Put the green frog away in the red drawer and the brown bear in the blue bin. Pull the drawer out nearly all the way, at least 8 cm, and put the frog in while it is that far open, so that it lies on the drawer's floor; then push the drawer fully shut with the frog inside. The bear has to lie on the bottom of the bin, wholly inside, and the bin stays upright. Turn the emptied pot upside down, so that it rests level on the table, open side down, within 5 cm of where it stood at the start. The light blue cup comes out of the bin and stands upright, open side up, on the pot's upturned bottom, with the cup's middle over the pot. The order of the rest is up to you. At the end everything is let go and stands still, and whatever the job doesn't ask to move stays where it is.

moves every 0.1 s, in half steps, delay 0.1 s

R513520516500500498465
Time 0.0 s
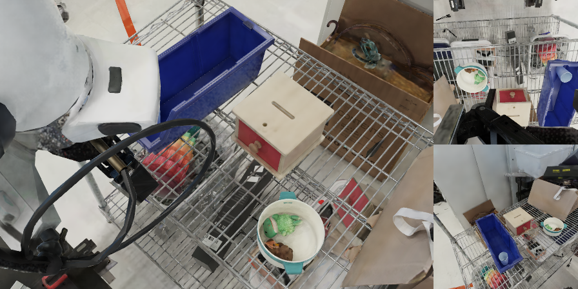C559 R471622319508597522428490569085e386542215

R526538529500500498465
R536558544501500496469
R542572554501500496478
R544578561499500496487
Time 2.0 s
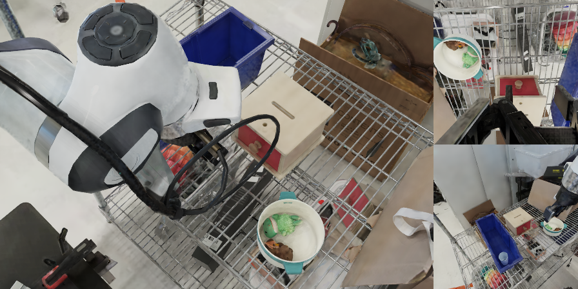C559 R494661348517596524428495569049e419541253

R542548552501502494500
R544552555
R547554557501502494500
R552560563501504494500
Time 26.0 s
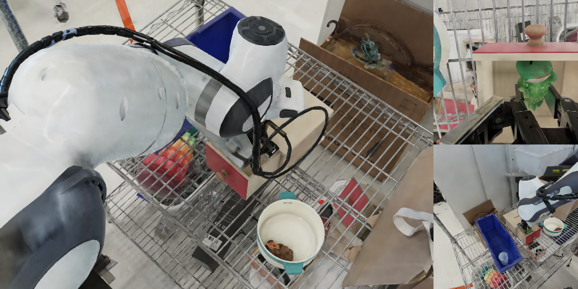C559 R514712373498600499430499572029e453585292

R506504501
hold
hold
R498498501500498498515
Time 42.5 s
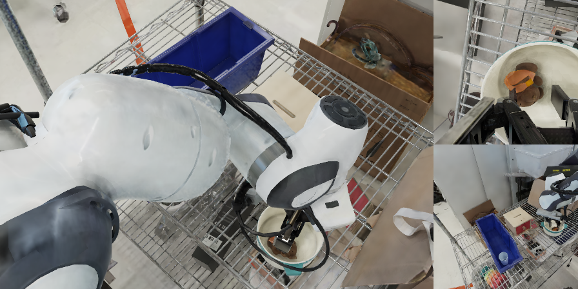C559 R533718330488598484547520586043e457585289

R501488488493498496507
R501492488493498496500
R501492488493498496500
R501492488493498496500
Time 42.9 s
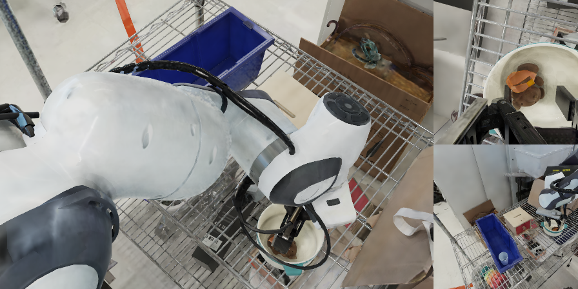C559 R533718330487598483547521586052e457585289

R503494488495498497500
R500494492
R500496494
R497498495
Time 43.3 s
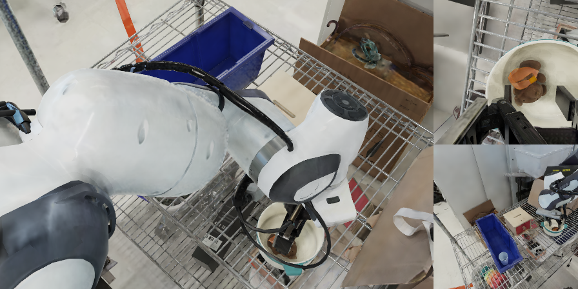C559 R533717330488597481546523586052e456585289

R497498495
R497498497
R495498497
R495498497
R496498499
R496496499
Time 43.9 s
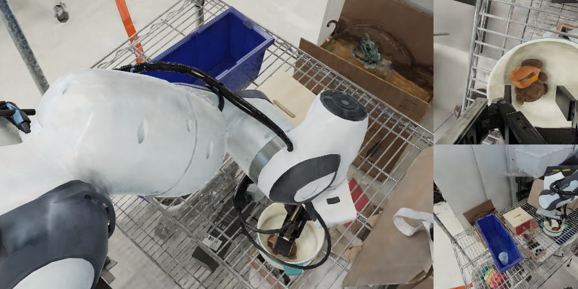C559 R533717329489597480546523586052e456585289

R498496500
R498496500
R498496501
hold
hold
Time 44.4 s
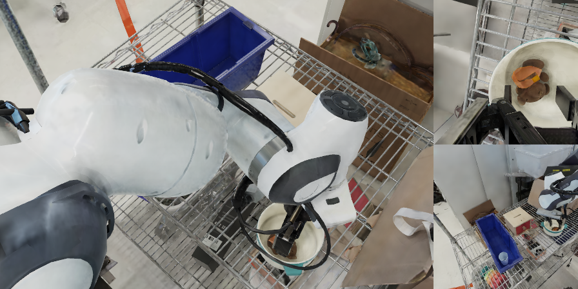C559 R533717329488597480546523585052e456585289

hold
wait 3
R499504504500488498500
R499504504500478498500
R499504504500468498500
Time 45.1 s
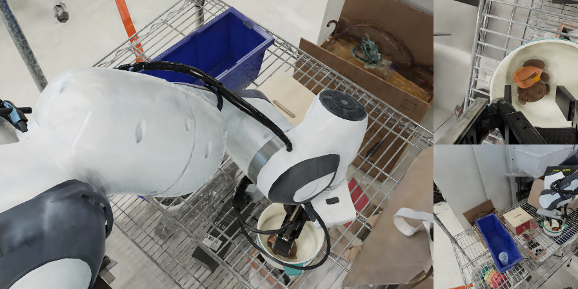C559 R533717329489597480545523586052e456584289

R497504503500464500500
R500502502502474500500
R501500502502482500500
R503512497502490500500
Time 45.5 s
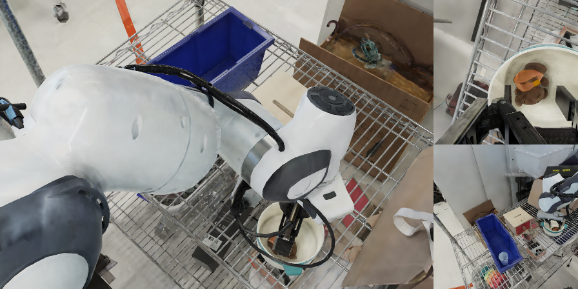C559 R532717329492597478533524591052e455584290

R501526494502494500500
R500540492
R502548490
R505542495
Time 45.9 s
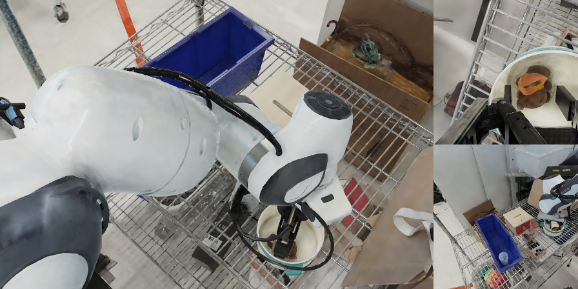C559 R531719328492597478531524592052e455584290

R511534499
R512524503
R514518503
R514516503
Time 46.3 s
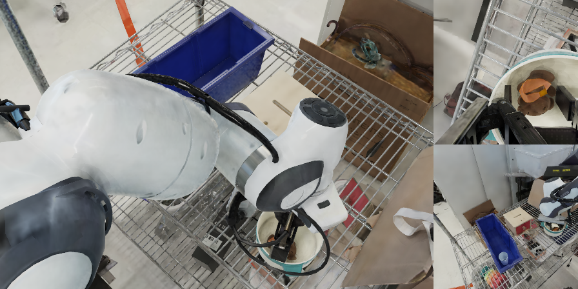C559 R530722327492597477531524592052e455585290

R514516503
R512516503
R511512505
R509508506
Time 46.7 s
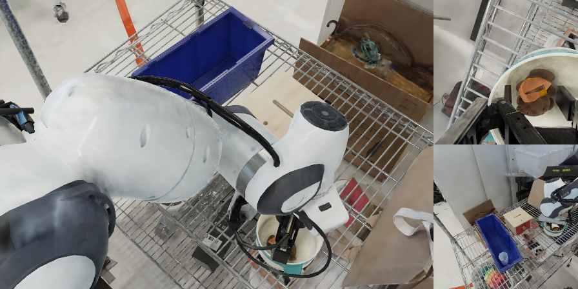C559 R531723327492597478530523592052e456586290

R506504508
R504500507500500500460
R501500504500500500460
R498500501500500500460
